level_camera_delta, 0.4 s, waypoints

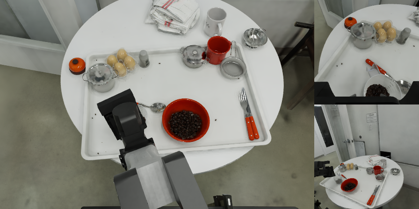R -97 687 288, -32 57 76, 89 -8 44, 44. Camera 803, 0 89 45, 100 0 0

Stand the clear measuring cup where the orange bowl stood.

R485547525494499498499
